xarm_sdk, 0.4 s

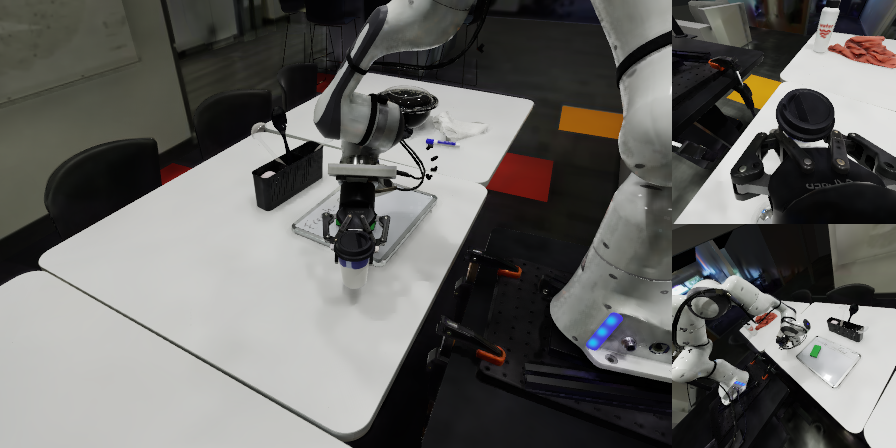R 430 -5 116, -29 76 -58, 93 36 0, 64. Camera 182 573 663, 36 -73 -59, -90 -44 -1
arm.set_servo_cartesian([429.7, -5.1, 116.0, 179.9, -54.7, 110.9])
arm.set_gripper_position(618)

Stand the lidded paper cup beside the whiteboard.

arm.set_servo_cartesian([434.5, -57.9, 133.7, 179.8, -55.0, 103.5])
arm.set_gripper_position(627)
